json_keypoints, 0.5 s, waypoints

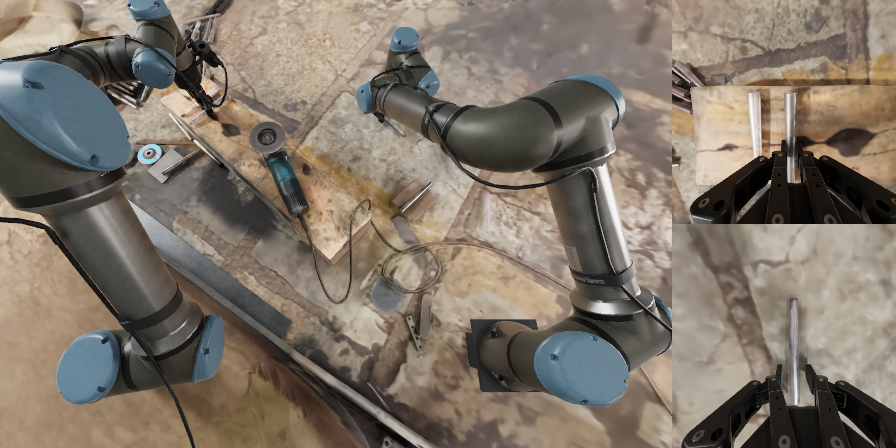R 798 -185 16, 0 0 -100, -67 74 0, 38. L 712 409 153, 0 0 -100, -68 -74 0, 15. Camera 76 -5 873, 33 0 -94, 0 -100 0
{"right": {"points": [798.5, -185.2, 135.7, 818.0, -206.4, 15.6, 778.9, -163.2, 15.8]}, "left": {"points": [711.7, 409.0, 273.0, 700.3, 396.3, 152.9, 724.1, 422.2, 153.1]}}

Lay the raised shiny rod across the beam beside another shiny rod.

{"right": {"points": [798.8, -185.1, 135.8, 805.4, -192.1, 15.7, 791.9, -177.1, 15.8]}, "left": {"points": [712.4, 409.1, 270.0, 692.5, 387.7, 150.0, 732.0, 430.8, 150.0]}}
